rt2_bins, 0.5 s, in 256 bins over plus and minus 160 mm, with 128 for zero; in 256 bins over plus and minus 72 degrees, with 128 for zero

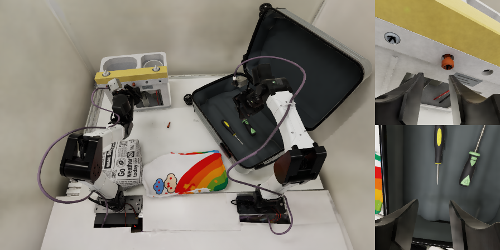R 327 -240 228, 36 27 -89, 59 -81 -1, 42. L 482 260 212, 99 11 -5, 12 -86 49, 32. Camera -174 -17 949, 53 2 -85, 1 -100 -2

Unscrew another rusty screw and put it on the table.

0 128 128 128 128 128 128 132 128 128 129 128 128 128 160
